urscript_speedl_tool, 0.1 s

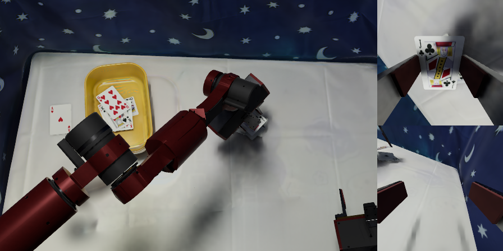R 409 1087 271, 2 35 94, 95 -29 9, 92. L 158 1136 478, 37 92 12, -67 35 -65, 55. Camera 1186, 0 93 38, 100 0 0

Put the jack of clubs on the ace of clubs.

speedl(in_tool([0.000, 0.000, 0.000, 0.00, 0.00, 0.00]), a=5) # right
rq_move(1) # right
speedl(in_tool([0.021, 0.014, 0.021, 0.00, 0.00, -0.03]), a=5) # left
rq_move(63) # left
